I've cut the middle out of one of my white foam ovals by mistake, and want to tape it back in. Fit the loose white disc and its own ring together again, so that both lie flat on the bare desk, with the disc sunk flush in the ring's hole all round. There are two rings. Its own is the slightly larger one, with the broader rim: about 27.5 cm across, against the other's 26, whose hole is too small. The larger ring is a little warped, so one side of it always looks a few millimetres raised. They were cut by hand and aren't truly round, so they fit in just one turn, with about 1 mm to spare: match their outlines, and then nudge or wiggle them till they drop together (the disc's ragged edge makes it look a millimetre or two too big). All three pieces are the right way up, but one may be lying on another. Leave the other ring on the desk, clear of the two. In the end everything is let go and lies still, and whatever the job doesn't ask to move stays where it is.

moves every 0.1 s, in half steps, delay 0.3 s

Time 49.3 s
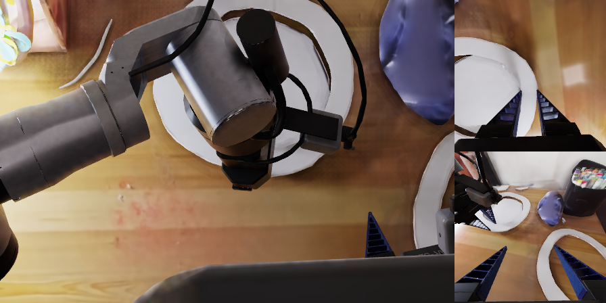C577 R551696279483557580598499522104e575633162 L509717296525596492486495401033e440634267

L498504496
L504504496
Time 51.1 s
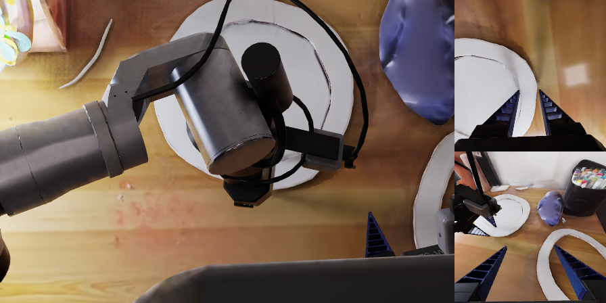C577 R551696279483557580598499522104e575633162 L509719292525597495486498401044e438636266

L499500490e496492506
hold
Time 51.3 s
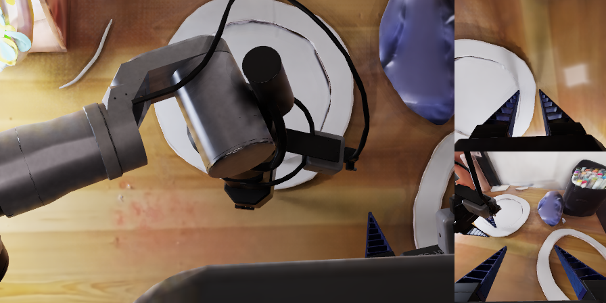C577 R551696279483557580598499522104e575633162 L509719291525597495486498401044e437636265

hold
hold
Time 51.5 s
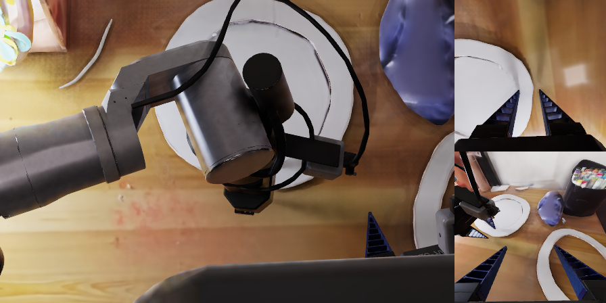C577 R551696279483557580598499522104e575633162 L509719290525597495486498401044e437635266

hold
hold
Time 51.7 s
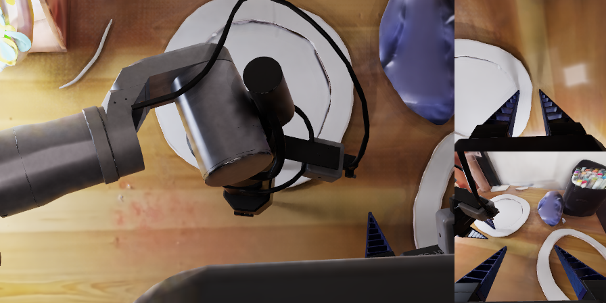C577 R551696279483557580598499522104e575633162 L509719290525597495486498401044e437635266

L500478502
L500456500
L502426502502500498512
L504406502504500498512
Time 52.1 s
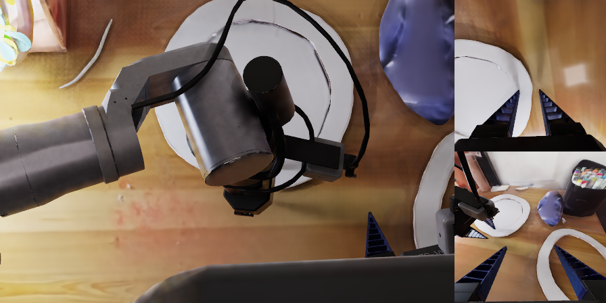C577 R551696279483557580598499522104e575633162 L509719290525597495486498401044e436634266

L504416504504502498511
L504438500502502500505
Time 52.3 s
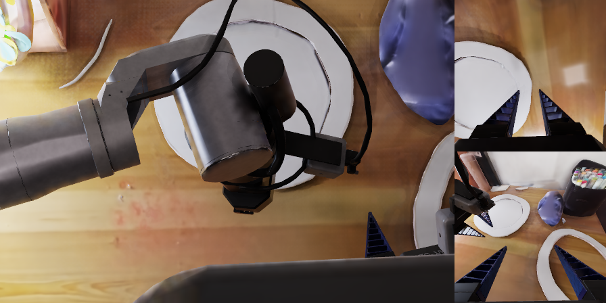C577 R551696279483557580598499522104e575633162 L508713289525597495486498401046e435632267

L500470500
L502490502
